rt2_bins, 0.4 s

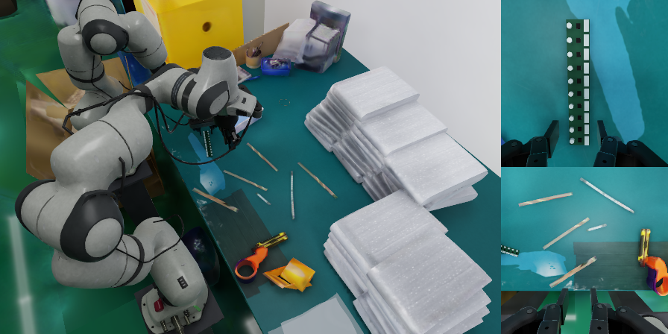R 321 -89 371, 5 0 -100, -2 -100 0, 29. L 378 292 32, 0 0 -100, -94 33 0, 48. Camera 28 -723 1190, 30 51 -81, 86 -51 0

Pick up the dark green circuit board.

0 128 128 128 128 128 128 171 127 129 123 128 128 128 114
